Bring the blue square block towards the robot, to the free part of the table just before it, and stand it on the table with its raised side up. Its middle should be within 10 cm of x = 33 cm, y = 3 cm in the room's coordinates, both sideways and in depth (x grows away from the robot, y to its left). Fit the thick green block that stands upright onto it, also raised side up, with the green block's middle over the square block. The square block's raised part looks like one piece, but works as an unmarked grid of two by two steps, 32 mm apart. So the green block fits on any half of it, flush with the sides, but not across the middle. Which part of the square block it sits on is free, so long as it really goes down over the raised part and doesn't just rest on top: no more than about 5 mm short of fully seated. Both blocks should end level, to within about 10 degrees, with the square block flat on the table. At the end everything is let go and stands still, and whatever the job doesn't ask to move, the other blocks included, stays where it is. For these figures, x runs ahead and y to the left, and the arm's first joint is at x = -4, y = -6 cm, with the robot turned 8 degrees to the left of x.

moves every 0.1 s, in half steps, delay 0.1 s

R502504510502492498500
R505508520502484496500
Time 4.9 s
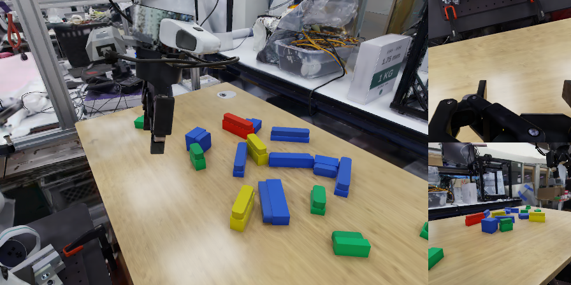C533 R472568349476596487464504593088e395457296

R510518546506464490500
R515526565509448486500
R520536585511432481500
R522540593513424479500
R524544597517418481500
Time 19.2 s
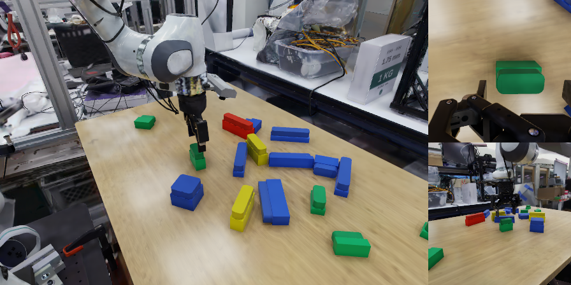C533 R485611411501600500537500407088e430471339

R496496500
hold
hold
hold
R500508498
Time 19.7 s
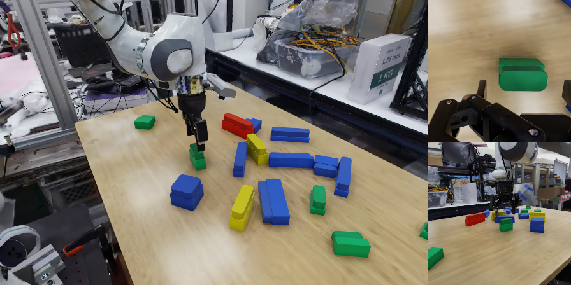C533 R485610412500600500538500408088e430471339

R500518498
R500544498
R500570498500502500500
R500584500
R504588504
R504570506e539534524
R506548508e535526514
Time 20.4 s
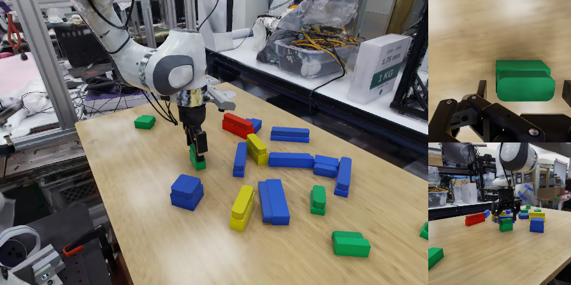C533 R484621410498600499538500407088e433474343

R510526510502502496460
R514512509502502494460
R512508509502502494460
R508508510502502494460
R506510506500502494460
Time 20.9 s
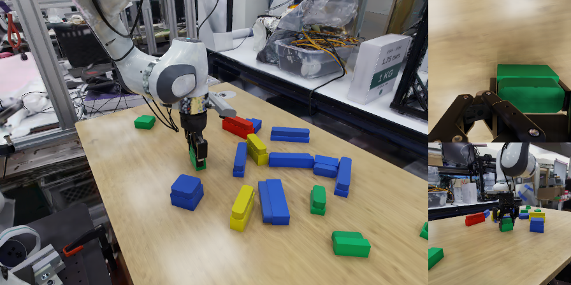C533 R484623411498600500538501408064e436476344

R504510504500502496460
R504510502500502496460
R502510502500502498460
R502510500
R500510498
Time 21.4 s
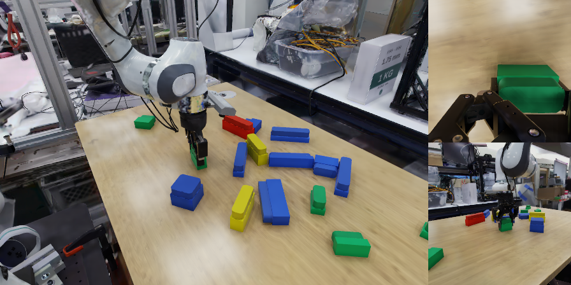C533 R485623411500600500537500407063e437477344

R500510498
R500510498
R500490498500504500490
R500470496500510500490
R497430478500526500490
R492392460500542500490
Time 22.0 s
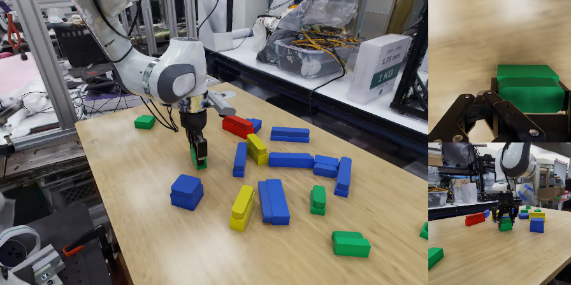C533 R485623412500600500534500406063e436476343

R480376415498560500490
R464374371498574502490
R447404332500582504490
R434436311500584504490
R430470323502574504490
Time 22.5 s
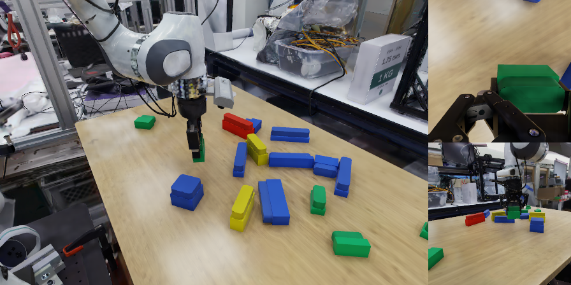C533 R485607394501600499490499401063e427466330

R433492347502562504490
R449502396504540502490
R463504434504524502490
R475498467504514500490
R483494483504508500490
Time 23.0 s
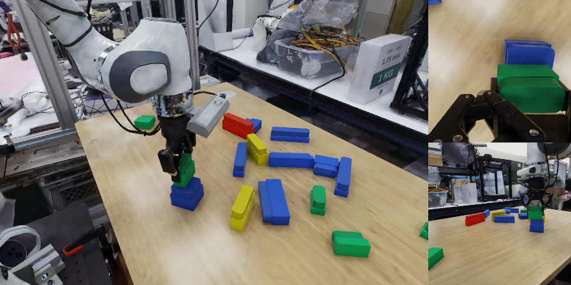C533 R478608376500600498465498407063e421460319

R487490489504504500490
R490488490
R490488490
R488488491
R490488490
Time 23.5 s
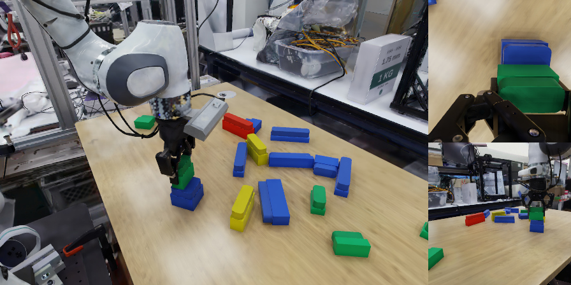C533 R478608375500600498463499407063e420460318

R490490494
R492492498
R494496502
R496500504
R500504504
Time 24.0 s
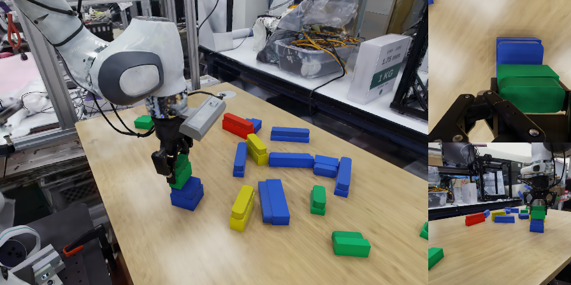C533 R477607374501600500462500407063e419459315

R502504502
R504504500
R504504500
R504504500
R502504500
R502504502
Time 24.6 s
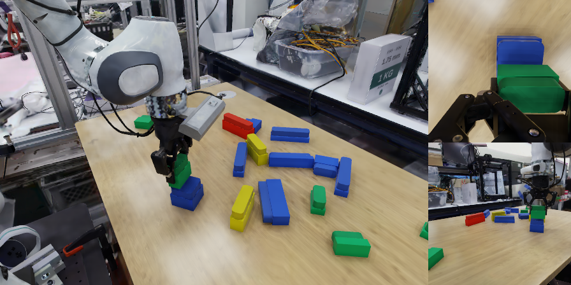C533 R477606374500600500463500407063e418459315

R502504502
R502504502
R502502502
R504500504
R504500504
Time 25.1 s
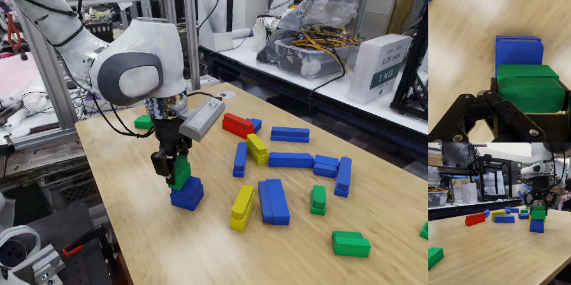C533 R476607374500600500463500407063e419459316

R504500504
hold
hold
hold
hold
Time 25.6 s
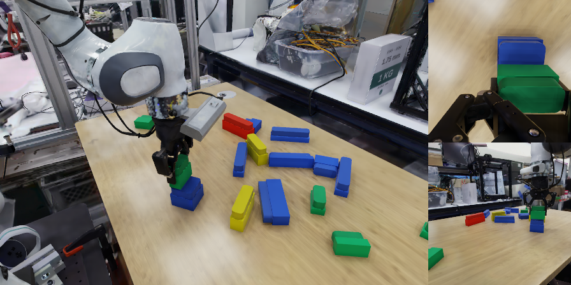C533 R477607374500600500463500407063e419460316

hold
R496502502500502502490
R492506506
R494512504
R494518504
R496520504
R496520506
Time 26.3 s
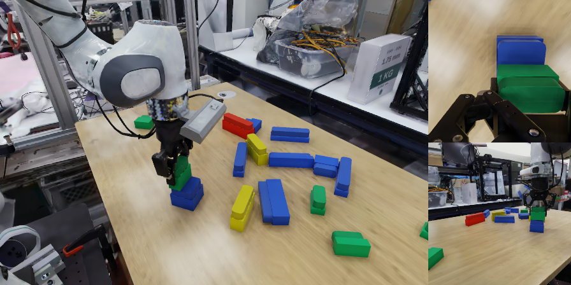C533 R477609374499600500462499408063e420460317

R496522506
R498520506
R498520506
R498520506
R498518506
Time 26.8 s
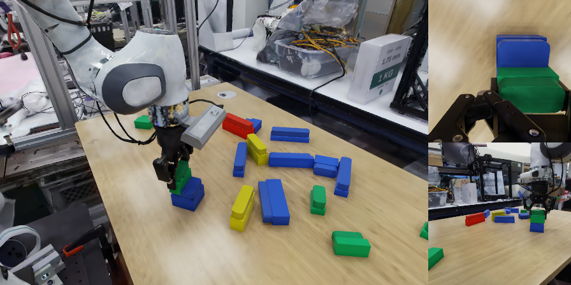C533 R476612374499600499462499408063e422461320

R496518506
R496520504
R496522504
R496524504
R500500500
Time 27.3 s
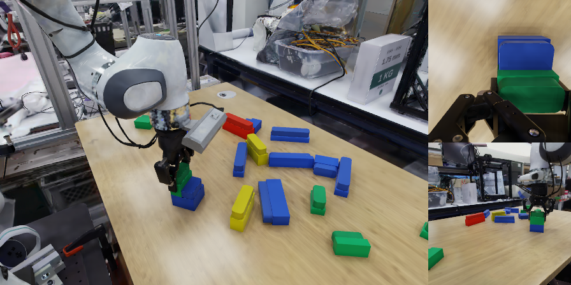C533 R477614375499600500462500408063e423462322

hold
hold
hold
R500500500500500500525
R500500500500500500525
R500500500500500500525
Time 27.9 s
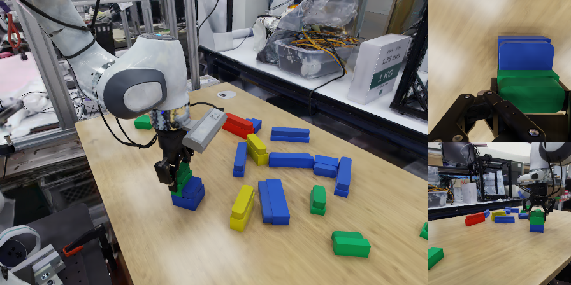C533 R477614375499600500462500408071e423462322

R500500500500500500517
R500500500500500500508
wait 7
R500490498
R500478498
R500448498
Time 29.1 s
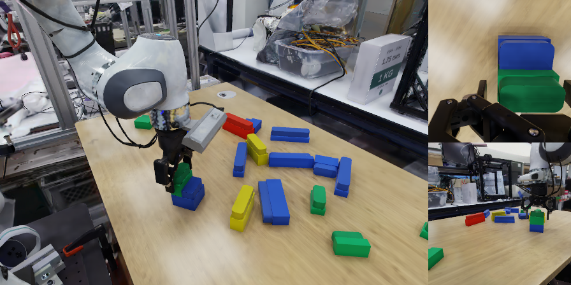C533 R477614375499600500462500408087e422461321

R498418498
R496394496
R496380492
R493398488
R491422486
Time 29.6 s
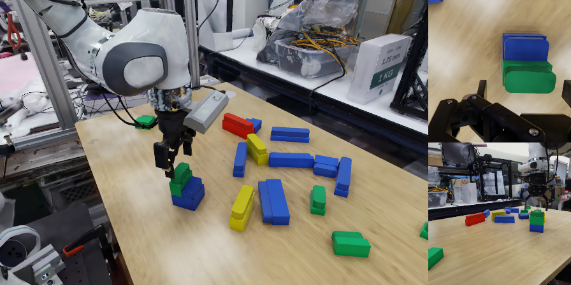C533 R478602377498600501463500407087e418459315

R491452486
R491476486
R491490486
R491496486
R491496486
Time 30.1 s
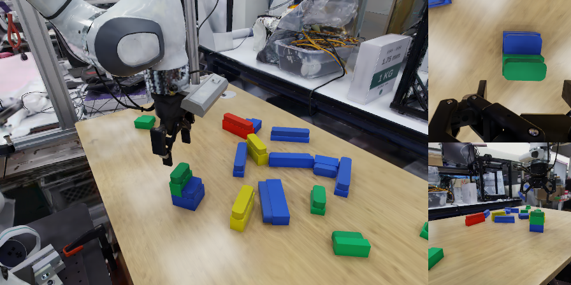C533 R478595376499600501463501407087e413458308

R491494488
R492494492
R494494494
R496496496
hold
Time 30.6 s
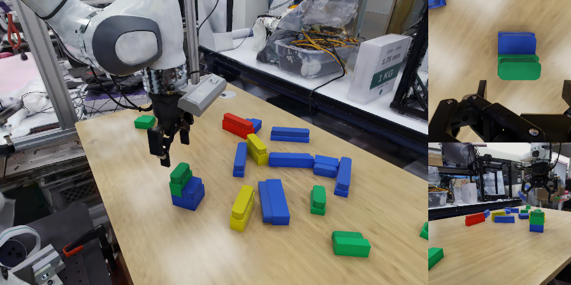C533 R477594375499600500462500408087e412457307

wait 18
R502500504
R502500504
R502498504
R502500504
hold
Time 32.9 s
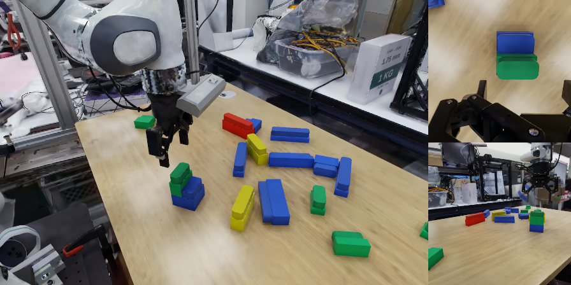C533 R477594375499600500462500408087e412457307

hold
hold
hold
hold
hold
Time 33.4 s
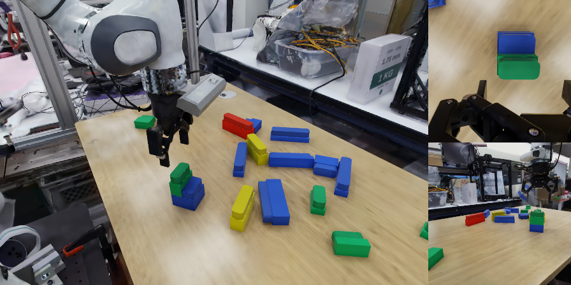C533 R477594375499600500462500408087e412457307

done
